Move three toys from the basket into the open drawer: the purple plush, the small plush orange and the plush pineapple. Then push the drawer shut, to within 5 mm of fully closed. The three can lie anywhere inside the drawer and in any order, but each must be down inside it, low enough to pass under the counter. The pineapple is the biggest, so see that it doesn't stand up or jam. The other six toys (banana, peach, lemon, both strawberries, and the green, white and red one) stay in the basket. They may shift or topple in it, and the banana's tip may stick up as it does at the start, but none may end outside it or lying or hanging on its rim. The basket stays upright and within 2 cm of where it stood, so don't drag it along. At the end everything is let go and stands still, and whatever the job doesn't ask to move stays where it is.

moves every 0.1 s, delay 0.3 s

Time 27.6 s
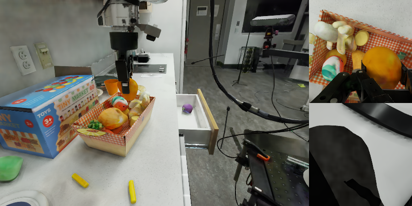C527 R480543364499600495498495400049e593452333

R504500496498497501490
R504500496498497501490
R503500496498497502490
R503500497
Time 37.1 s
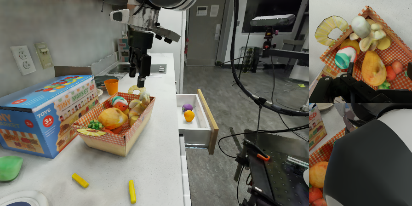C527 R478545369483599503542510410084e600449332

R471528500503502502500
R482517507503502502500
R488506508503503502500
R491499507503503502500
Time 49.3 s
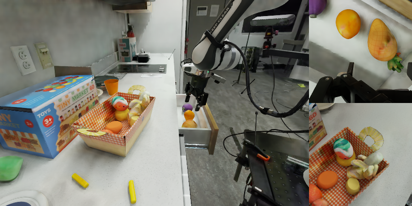C527 R550590418485599503531508405084e608450345

R561531483495526506500
R533545489497518505500
R515555496498512503500
R497546500499506502500
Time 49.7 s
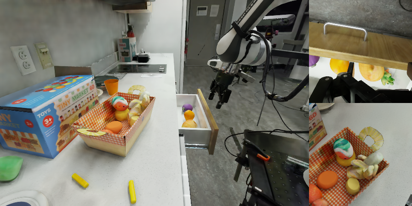C527 R576591415480598502500502400084e617446340

R483535503499503502500
R473519507500501503500
R469508508501500504500
R467502509501500505500
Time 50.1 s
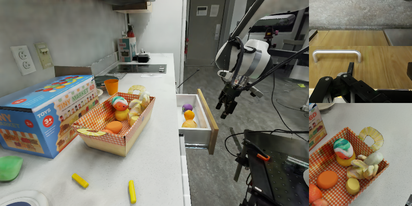C527 R578604412476597502490500401084e611449346

R466499508501500506500
R457499508501500509500
R443498509501501512500
R432498511501500514500
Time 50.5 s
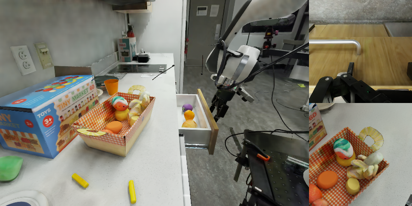C527 R569607414472596503490500400084e606452350

R425497511501500516500
R422497512500500516500
R422497512500500517500
R432497511500500515500
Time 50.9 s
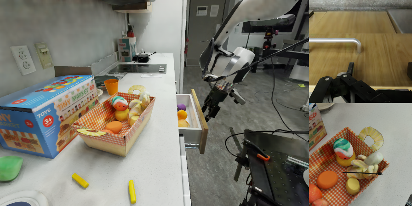C527 R555607415462593505489502401084e602455353

R441497510500500513500
R455498509500499509500
R465498508500499505500
R471499506499499503500
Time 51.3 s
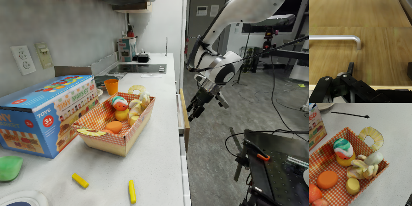C527 R536606417450586506489501401084e598458356

R474499505
R479499503
R484499501
R489499500
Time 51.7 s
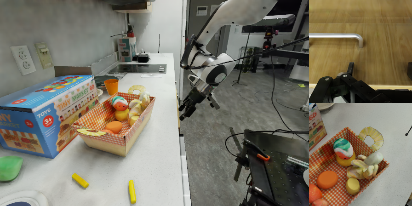C527 R529606419447585506490501400084e595461358

R492499500
R493499499
R493498499
R493498499
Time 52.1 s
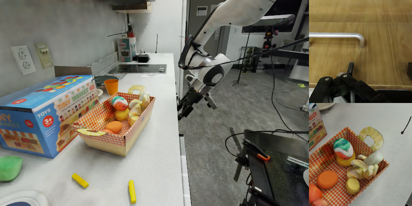C527 R527606419446584506491501400084e594462359

R494498499
R495498499
R494498500
R494498500
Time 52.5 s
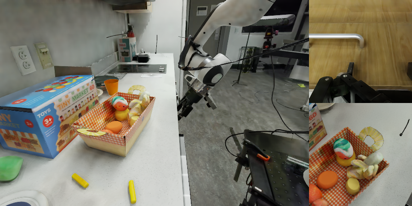C527 R526606419447585506490500401084e594462358

R494498500
R494498500
R494498500
R494498500
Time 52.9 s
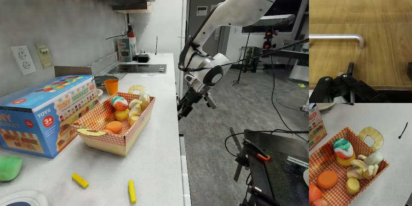C527 R526606419447585505490500401084e594462358

R494498500
R508493498
R522489496
R538472494
R553456490
R553450489
R547449487
R535462485
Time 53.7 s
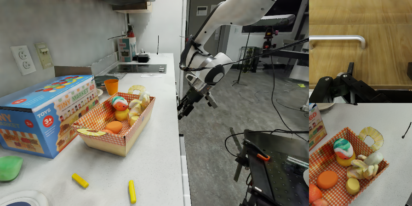C527 R530604420447585505490500401084e597459356

R525478484
R519490485
R517497487
R516500490
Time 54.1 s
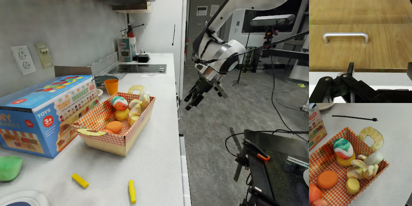C527 R538591420446584506489500401084e604452350

R515499491
R513497493
R509496496
R505495498
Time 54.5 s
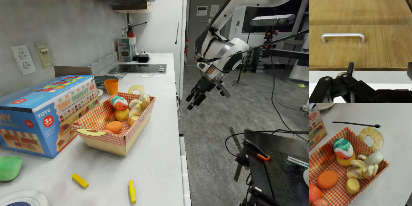C527 R540592418447584505489499401084e606451348

R501497500
hold
R498501501
R498503501
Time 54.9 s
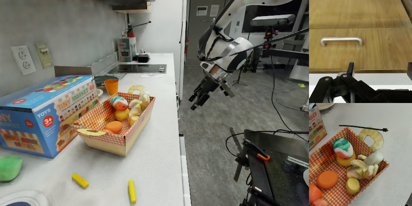C527 R543590417446584505489499401084e608450347

R498503501
R499503501
R499503501
R499503501
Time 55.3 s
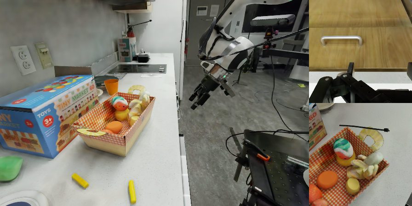C527 R542590417446584505490500401084e609450346

R499503502
R499503502
R500502502
R499502502
R499500503
R499500503
